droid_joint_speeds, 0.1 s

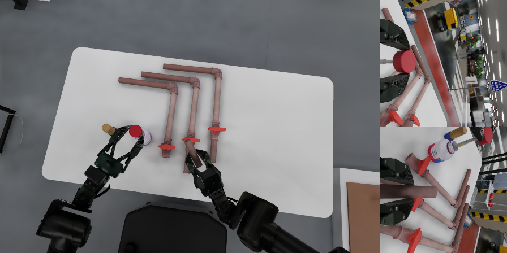R joints -37 -55 69 -125 -66 23 -33, 437 -45 111, 67 47 -57, 57 -82 0, 25. L joints 19 20 -2 -133 4 26 -14, 478 157 204, 89 -39 -22, -43 -89 -17, 42. Camera 358 -42 964, 20 3 -98, 14 -99 0

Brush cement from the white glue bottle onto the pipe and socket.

[0.00, 0.00, 0.00, 0.00, 0.00, 0.00, 0.00, 1.00, 0.02, 0.00, -0.04, 0.42, -0.03, -0.52, 0.01, 1.00]
